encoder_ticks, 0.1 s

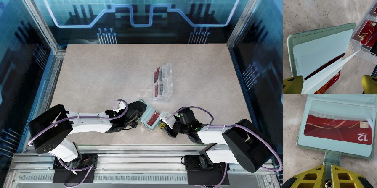R joints 32 74 7 21 -23 -23, 183 -110 15, 33 68 -66, 90 -43 1, 5. L joints -59 89 39 2 -16 -107, 233 4 66, 57 -40 -72, 58 -43 70, 71. Camera -169 -12 933, 51 1 -86, 1 -100 -1
2414,2892,2133,2287,1787,1786,5,1373,3064,2493,2076,1861,825,71

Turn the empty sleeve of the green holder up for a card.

2414,2892,2133,2287,1787,1786,5,1373,3062,2493,2079,1858,822,70
